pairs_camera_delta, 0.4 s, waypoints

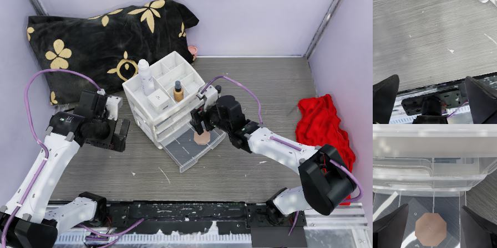R 47 -29 959, -60 -34 72, 74 -58 34, 68. L -247 61 861, 12 9 99, 97 21 -14, 87. Camera 966, -1 -49 -87

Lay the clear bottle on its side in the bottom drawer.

R: position x=+128 y=-79 z=+80 rotation rx=+18.3 ry=-19.4 rz=+2.4 grip=-12 | L: position x=+0 y=+0 z=+0 rotation rx=+0.1 ry=+0.0 rz=+0.0 grip=+1
